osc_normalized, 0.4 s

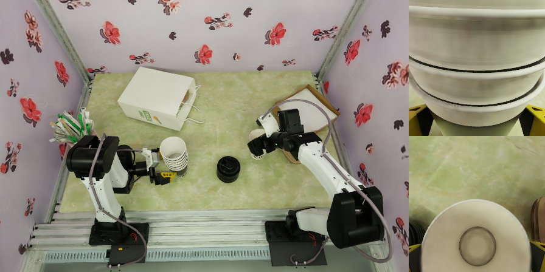R 308 -209 133, 51 33 -79, 53 -85 -1, 87. L 239 126 68, 18 -98 -12, -98 -19 3, 73. Camera -168 8 965, 51 0 -86, -2 -100 0

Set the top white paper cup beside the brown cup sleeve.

[0.003, -0.001, -0.089, 0.004, -0.004, 0.001, -0.85, 0.000, 0.000, 0.000, 0.000, 0.000, 0.000, -0.51]
